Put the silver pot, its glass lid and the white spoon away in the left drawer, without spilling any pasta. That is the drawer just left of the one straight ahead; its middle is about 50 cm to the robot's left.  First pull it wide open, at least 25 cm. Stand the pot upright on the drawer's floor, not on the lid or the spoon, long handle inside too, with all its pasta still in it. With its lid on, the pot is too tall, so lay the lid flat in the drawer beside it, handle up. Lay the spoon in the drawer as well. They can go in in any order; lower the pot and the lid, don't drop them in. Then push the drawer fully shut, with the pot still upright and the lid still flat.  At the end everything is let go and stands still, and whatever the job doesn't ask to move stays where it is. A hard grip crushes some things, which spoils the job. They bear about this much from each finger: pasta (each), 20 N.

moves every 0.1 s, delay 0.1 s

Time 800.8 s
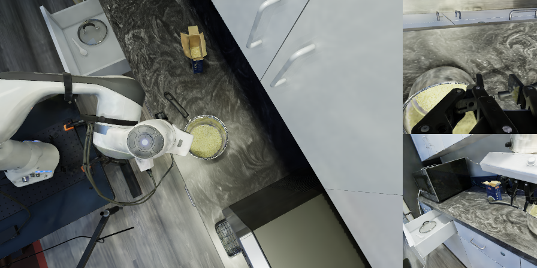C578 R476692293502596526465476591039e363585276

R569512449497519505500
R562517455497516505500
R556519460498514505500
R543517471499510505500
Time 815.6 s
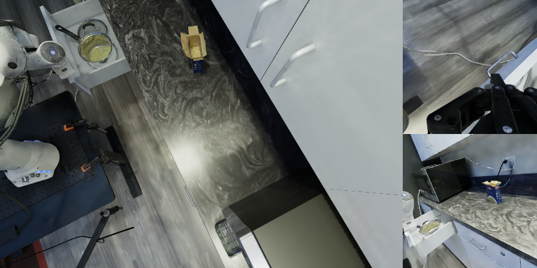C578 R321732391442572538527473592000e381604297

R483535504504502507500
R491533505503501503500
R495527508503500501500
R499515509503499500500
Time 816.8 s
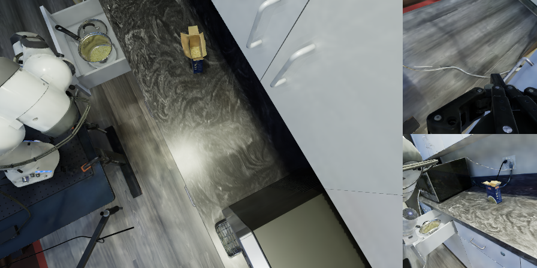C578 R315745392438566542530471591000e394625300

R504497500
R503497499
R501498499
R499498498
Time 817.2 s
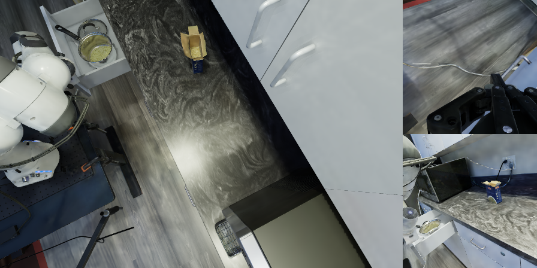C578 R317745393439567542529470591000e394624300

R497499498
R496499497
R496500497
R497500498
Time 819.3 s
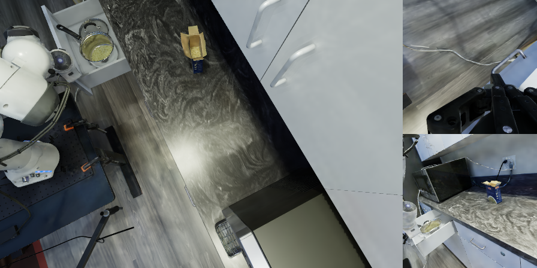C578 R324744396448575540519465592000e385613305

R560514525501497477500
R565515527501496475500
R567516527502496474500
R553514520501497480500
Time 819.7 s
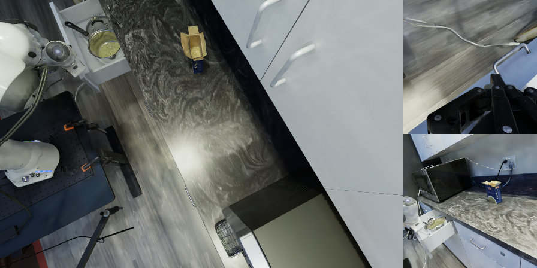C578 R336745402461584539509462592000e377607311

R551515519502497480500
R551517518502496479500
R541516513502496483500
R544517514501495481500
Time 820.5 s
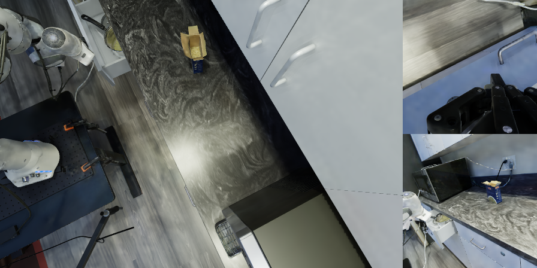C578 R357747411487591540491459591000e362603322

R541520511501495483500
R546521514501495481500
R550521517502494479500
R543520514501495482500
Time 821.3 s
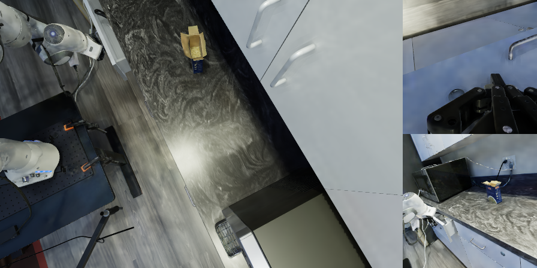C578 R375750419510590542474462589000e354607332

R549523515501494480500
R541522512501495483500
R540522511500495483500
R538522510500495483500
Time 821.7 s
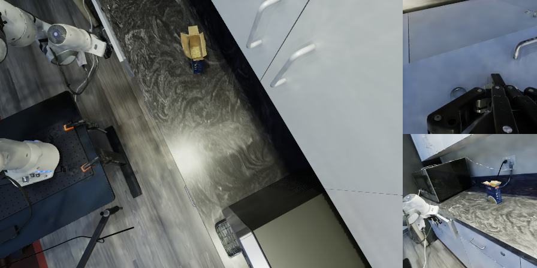C578 R384752422520588543467464587000e352612336

R532520508500495486500
R530519508500496488500
R529518507499496490500e500525515
R525517505499496491500
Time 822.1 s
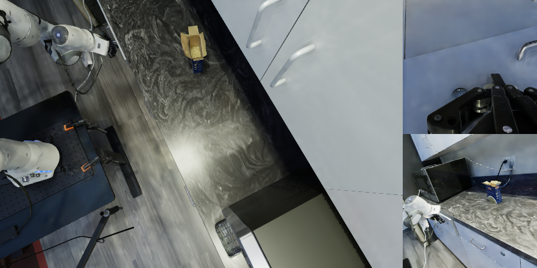C578 R389753424525586544463466587000e351615339

R525516505499497492500
R524516504499497494500
R523516504499497495500
R521516503499497495500
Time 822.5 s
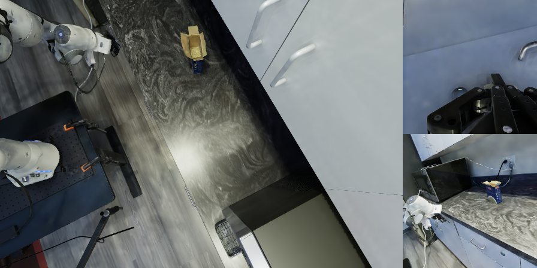C578 R392753426527585545462467586000e351616340

R521516503499498495500
R521516503499498496500
R524515504499498496500
R524515505499498496500
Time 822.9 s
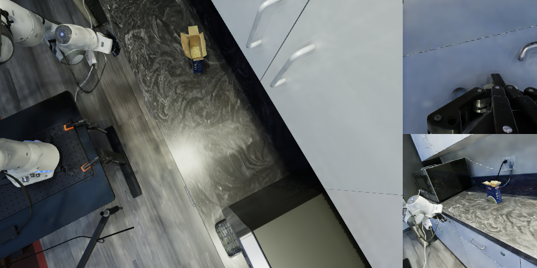C578 R393753426527585545462467586000e351617340

R525515504499498495500
R525514504499498495500
R525514504499498495500
R525514504499498494500
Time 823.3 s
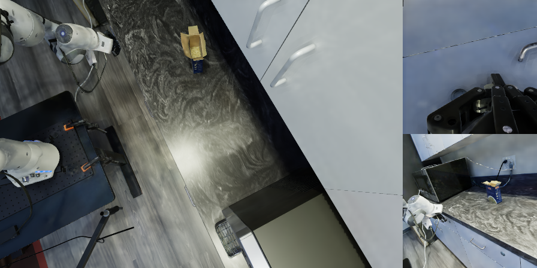C578 R392753427526586544462467586000e351617340

R525514503499498494500
R525513503499498494500
R525513503500498494500
R525513503500498494500
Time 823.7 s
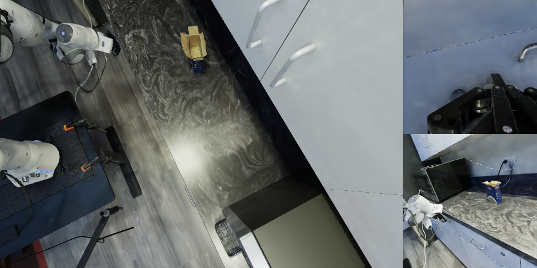C578 R392753427526586544462467586000e351617340

R517513499499499497500
R508513495499499500500
R491514485499501505540
R475514476498502511540
R463514465498502514540
R458511456497502516540
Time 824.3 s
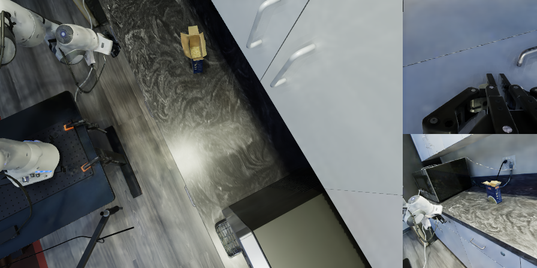C578 R387755424521587544468464587021e354615338

R464508458497501513540
R473506462497500510540
R483506472497499506540
R489507480498498504540
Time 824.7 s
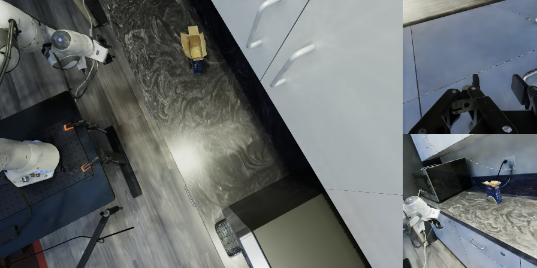C578 R379755416512590542474461589057e359612333

R493508486498498502531
R495508489498498502522
R496509491498498501513
R497508491
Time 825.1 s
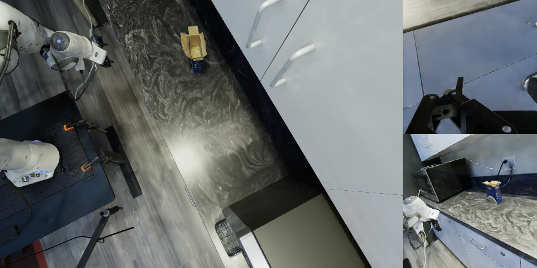C578 R378755415510590542475462589088e360611332

R498508492
R500506494
R501504497
R501503500
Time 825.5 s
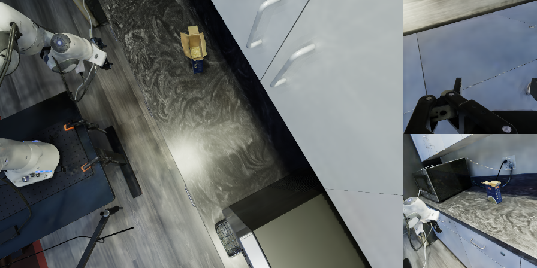C578 R377756412509591541473463589088e361611331

R501502501
R501502501
R501502501
R501502501
R501502502
R500502502
R500501502
R500501502
R500500503
R500500503
R501500503
hold
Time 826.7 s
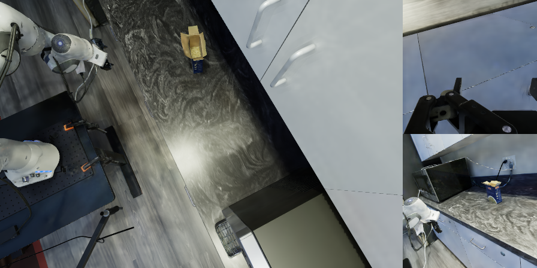C578 R377757413509591541473463589088e361611331

hold
hold
hold
hold
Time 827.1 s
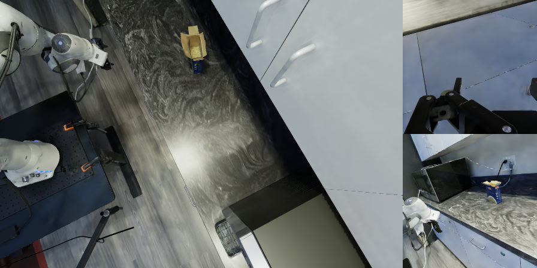C578 R377757413509591541473463589088e361611332

hold
hold
hold
hold
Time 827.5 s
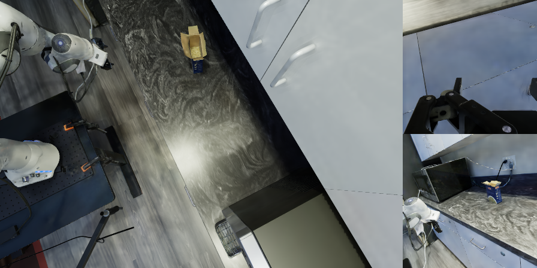C578 R377757413509591541473463589088e361612332

done
